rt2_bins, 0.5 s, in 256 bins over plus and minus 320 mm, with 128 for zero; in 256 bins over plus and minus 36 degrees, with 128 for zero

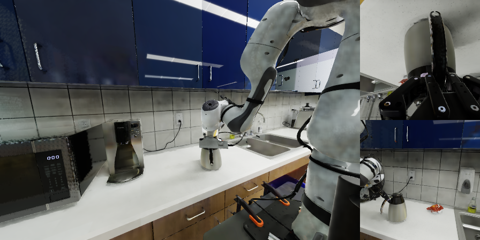R 454 32 165, 45 -37 -81, 60 80 -4, 20. Camera -56 454 437, 92 -38 -13, -39 -92 -4

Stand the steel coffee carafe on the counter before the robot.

0 128 128 125 127 128 128 225
